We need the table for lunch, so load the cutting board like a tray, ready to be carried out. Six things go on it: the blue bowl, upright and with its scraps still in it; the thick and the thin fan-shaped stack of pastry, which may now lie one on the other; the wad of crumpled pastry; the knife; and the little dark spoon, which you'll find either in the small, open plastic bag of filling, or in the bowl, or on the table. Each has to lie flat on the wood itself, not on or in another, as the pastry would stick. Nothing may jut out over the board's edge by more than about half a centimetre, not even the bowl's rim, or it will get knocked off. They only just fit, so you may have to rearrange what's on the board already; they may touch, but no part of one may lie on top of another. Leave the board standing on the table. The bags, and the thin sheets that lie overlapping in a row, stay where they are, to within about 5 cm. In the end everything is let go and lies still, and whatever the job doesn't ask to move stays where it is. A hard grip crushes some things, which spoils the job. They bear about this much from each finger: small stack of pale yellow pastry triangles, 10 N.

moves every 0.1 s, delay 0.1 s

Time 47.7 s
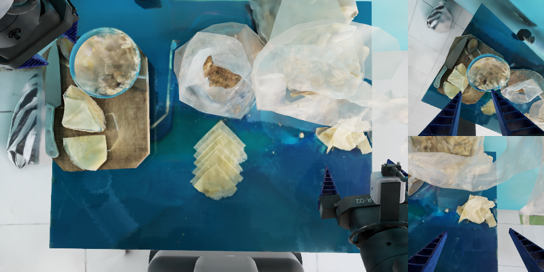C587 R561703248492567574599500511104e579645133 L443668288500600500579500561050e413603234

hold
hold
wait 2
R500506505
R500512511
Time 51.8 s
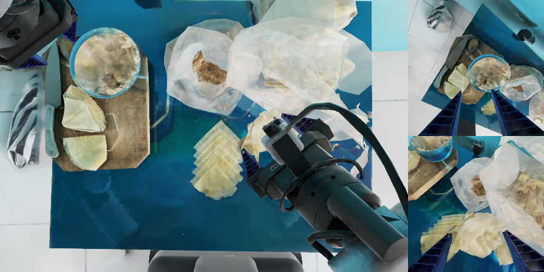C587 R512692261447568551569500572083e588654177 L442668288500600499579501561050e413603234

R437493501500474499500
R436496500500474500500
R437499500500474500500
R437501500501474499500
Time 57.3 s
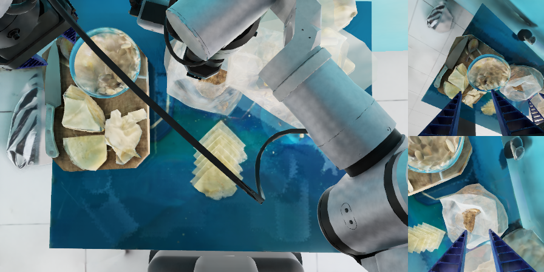C587 R495691294480598506530500595034e543613238 L442668288500600499579501562050e413603234

hold
hold
hold
hold
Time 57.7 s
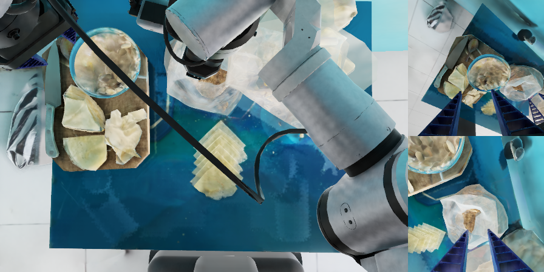C587 R496691294480598506530500595033e544613238 L442668288500600499579501562050e413603234

R506500498
R511500496501499500500
R514501496
R512501496
R511500495500498500500
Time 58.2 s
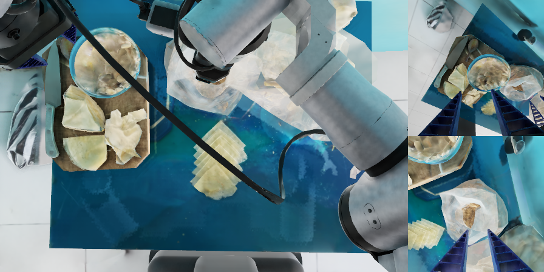C587 R500691293480598507529499596033e550616238 L442668288500600499579501562050e413603234

R511500493500497500500
R507500491499496500500
R506500491499495500500
R505500491500494500500
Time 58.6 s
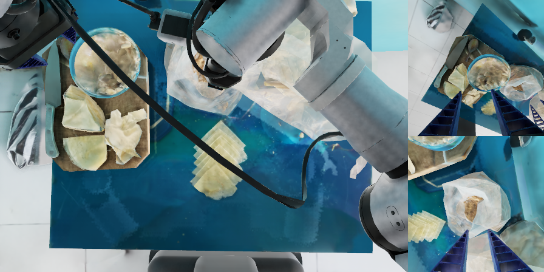C587 R503691290480598505523499597033e556618238 L442668288500600499579501562050e413603234

R507500491500494500500
R505500492500494500500
R506500493500495500500
R503500495
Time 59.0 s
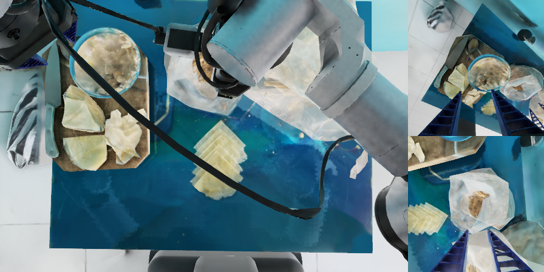C587 R505691287479598504515499599033e560618237 L442668288500600499579501562050e413603234

R502501499e503496501
Re501495502
R503499502
R502499501
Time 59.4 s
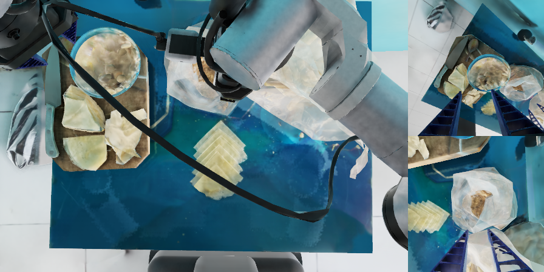C587 R505691286479598504515499599033e561618237 L442668288500600499579501562050e413603234

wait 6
R500507503500502500500
R500513506500504500500
R500518507500505499500
R502520507500505499500
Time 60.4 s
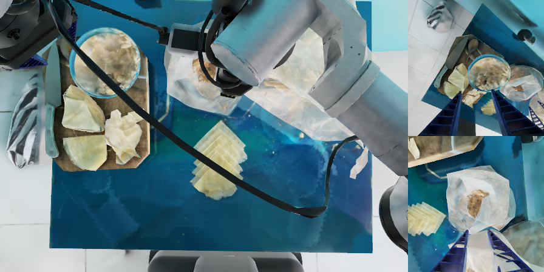C587 R506696289480598505520499598033e559619237 L442668288500600499579501562050e413603234

R505516505499503500500
R509511503499502500500
R510506501
R511503499
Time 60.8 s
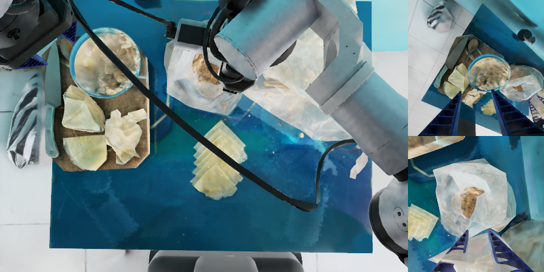C587 R509700291480598505523499597033e559620237 L442668288500600499579501562050e413603234

R512501498
R511500496500498500500
R513501494500497500500
R512501494500496500500
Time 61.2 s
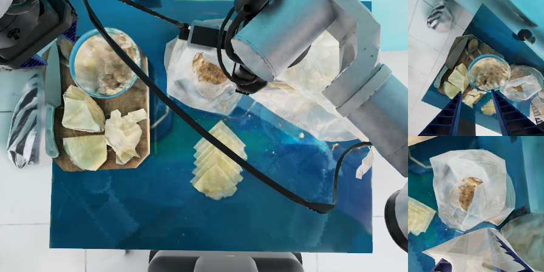C587 R513700290480598505521499598033e564621236 L442668288500600499579501562050e413603234

R510501494500496500500
R508501494500497500500
R505501495
R502501498
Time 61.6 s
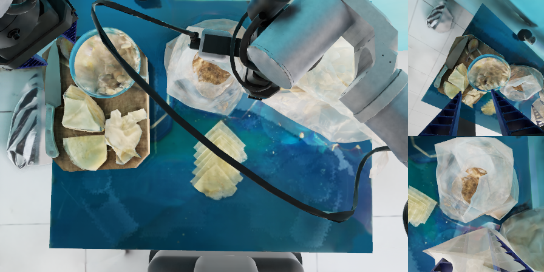C587 R517700288480598505517499599033e568622235 L442668288500600499579501562050e413603234

hold
hold
R502501497499498500500
R503501495499497500500
R505500493500496500500
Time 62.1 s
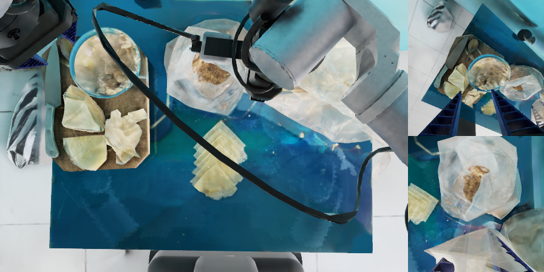C587 R517700287479598504514499599033e570622235 L442668288500600499579501562050e413603234

R505500491500494500500
R505501490500493500500
R505501490500493500500
R505502491499493500500
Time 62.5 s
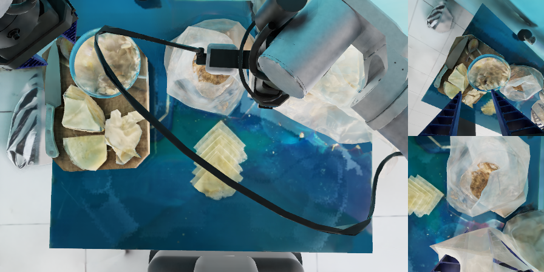C587 R519700283479598502504499600033e573622234 L442668288500600499579501562050e413603234

R505501491499493499500
R504501494500496499500
R502501498
hold
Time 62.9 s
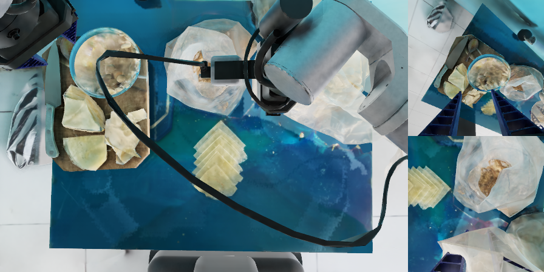C587 R520700282479598501499499600033e574622233 L442668288500600499579501562050e413603234

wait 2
R494500500
R487499501
R475492501500501500500
R468486501500502500500
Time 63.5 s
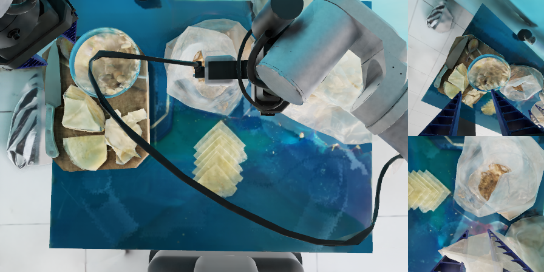C587 R514698282480598501501499600033e569621235 L442668288500600499579501562050e413603234

R462475498500505501517
R461467495500508500517
R467458487501512503510
R473455480502515507500
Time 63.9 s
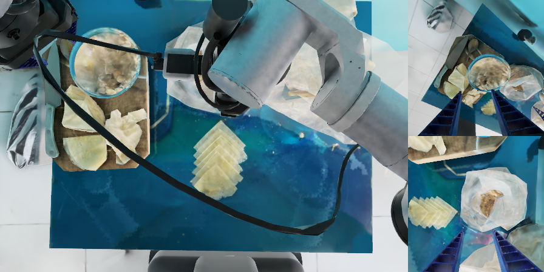C587 R501687279479598503514500599049e565619237 L442668288500600499579501562050e413603234

R487464477502514507500
R494474475502513506500
R499488485501507503500
R498496495
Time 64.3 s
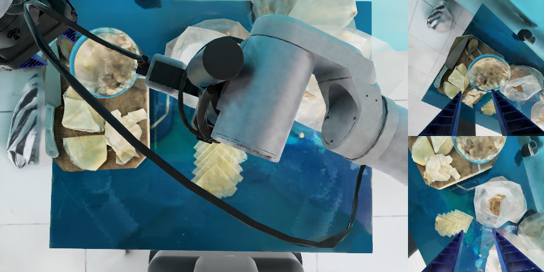C587 R498676270472596510532500595049e569619236 L442668288500600499579501562050e413603234

hold
hold
hold
hold
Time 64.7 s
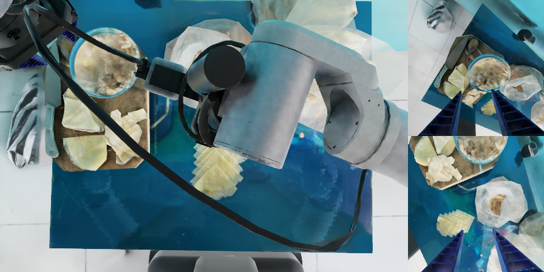C587 R498676270473596510532500595049e570619236 L442668288500600499579501562050e413603234

hold
hold
hold
hold
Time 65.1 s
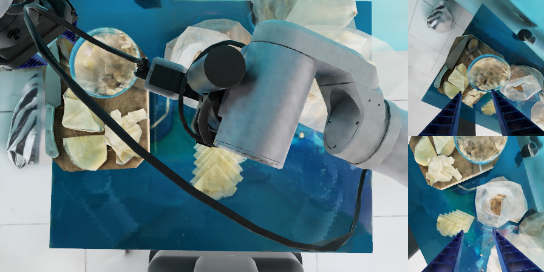C587 R498676270472596510532500595049e570619236 L442668288500600499579501562050e413603234

hold
hold
hold
hold
